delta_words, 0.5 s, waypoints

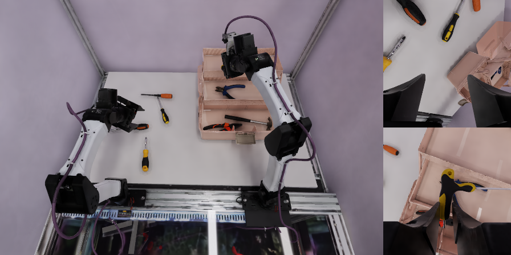R 146 640 667, -24 64 73, 94 -4 35, 20. L -241 744 510, 16 78 61, 42 -61 67, 70. Camera 944, -1 85 52, 100 1 0

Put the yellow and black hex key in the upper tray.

R right 20 down 30 away 80 tipaway 7 cw 18 tipleft 3 close 20 L right 1 up 1 tipaway 0 open 1
